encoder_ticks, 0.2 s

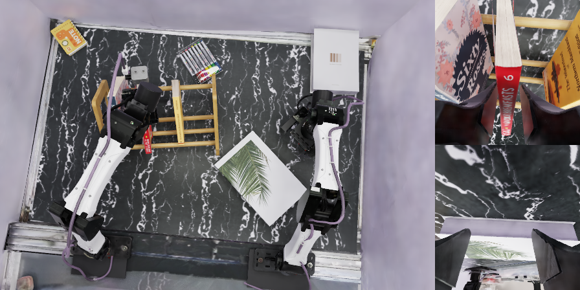R joints -5 127 107 -75 -5 37, 386 -299 66, -7 9 -99, -66 -75 -2, 82. L joints -23 114 115 -65 -22 -29, 428 170 198, 52 18 -83, 20 -98 -8, 31. Camera 212 -69 1231, 13 1 -99, 8 -100 0
1996,3496,3271,1200,1989,2466,82,1782,3340,3356,1309,1801,1723,31

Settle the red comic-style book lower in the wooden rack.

2003,3509,3281,1139,1955,2484,81,1786,3341,3334,1321,1804,1734,5
